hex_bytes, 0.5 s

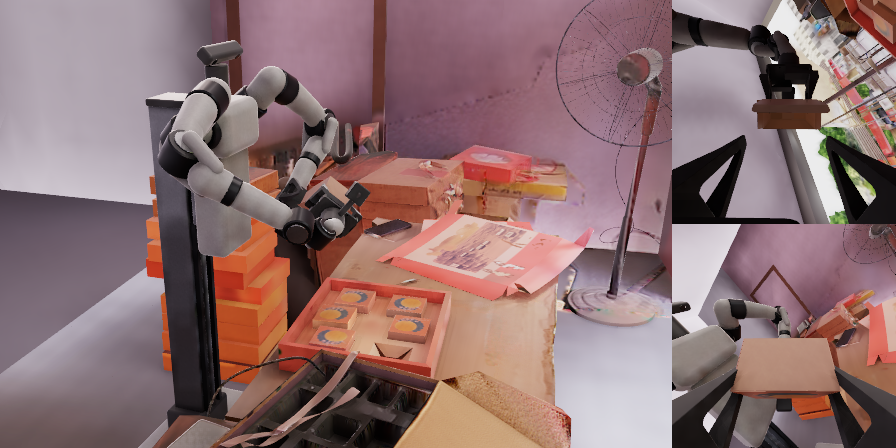R -2 537 1657, 6 -23 97, 76 64 10, 79. L -59 583 1764, 35 -30 -89, 77 63 9, 88. Camera 824, 0 34 94, 100 0 0

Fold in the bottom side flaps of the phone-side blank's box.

8017FD7F48008008002738017FB87A800800800001
